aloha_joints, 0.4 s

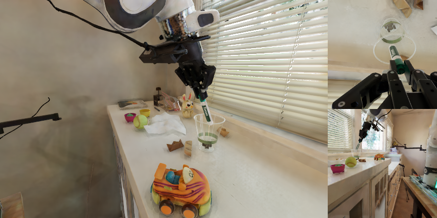R joints -28 -9 7 -127 9 145 -16, 577 -203 193, 44 -8 -89, 17 99 0, 18. Camera 185 -462 281, 66 70 -28, 73 -69 -1
[-0.481, -0.155, 0.118, -2.209, 0.163, 2.528, -0.286, 0.20]

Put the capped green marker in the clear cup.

[-0.471, -0.106, 0.121, -2.260, 0.179, 2.631, -0.294, 0.00]
